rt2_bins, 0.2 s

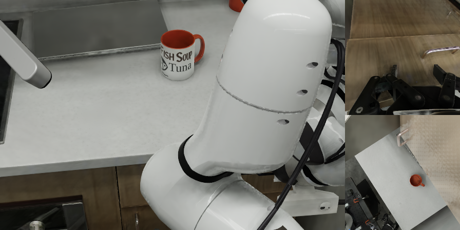R 368 -161 104, 61 32 -72, -21 95 24, 75. Camera -404 100 990, 74 -7 -67, -9 -100 0

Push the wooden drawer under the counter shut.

0 134 128 128 130 128 130 25
